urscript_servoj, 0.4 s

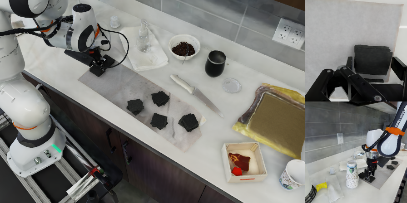R joints 4 8 17 -155 -10 162 17, 374 159 24, 0 -1 -100, -23 97 0, 66. Camera -50 -661 1043, 39 41 -82, 72 -69 0
servoj([0.0700, 0.1397, 0.2955, -2.7002, -0.1679, 2.8274, 0.2896])
rq_move(55)

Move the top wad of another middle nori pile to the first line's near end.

servoj([-0.0075, 0.0270, 0.2991, -2.7585, -0.0384, 2.7859, -0.0510])
rq_move(24)
